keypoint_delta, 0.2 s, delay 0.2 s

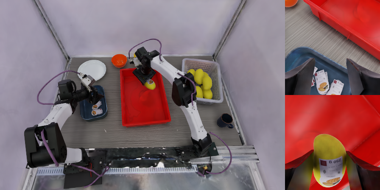R 25 831 620, -19 95 25, 69 -5 73, 53. L -248 771 493, 66 37 65, 71 -1 -71, 58. Camera 923, 0 85 52, 100 0 0

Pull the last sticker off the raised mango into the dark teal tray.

R474465465541493568506502473 L583499474490485530473468523
